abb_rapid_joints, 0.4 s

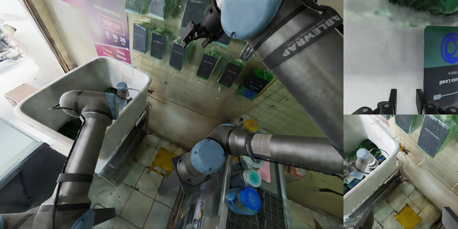R joints -72 -54 -110 -79 84 15, 370 -353 435, 48 3 -88, 2 -100 -2, 88. L joints -110 -178 -47 -39 85 297, 733 -119 -342, 10 -11 -99, 68 -72 15, 28. Camera -59 -40 663, 49 -36 -80, -37 -91 19
T_ROB_R: MoveAbsJ [-71.7,-53.9,-110.1,-79.4,84.1,15.4], vmax, fine, tool0;
T_ROB_R: g_MoveTo 87.6;
T_ROB_L: MoveAbsJ [-109.6,-178.2,-46.7,-39.1,85.2,296.8], vmax, fine, tool0;
T_ROB_L: g_MoveTo 27.9;

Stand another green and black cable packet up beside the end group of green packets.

T_ROB_L: MoveAbsJ [-108.7,-175.7,-52.3,-31.0,82.4,297.2], vmax, fine, tool0;
T_ROB_L: g_MoveTo 28.1;
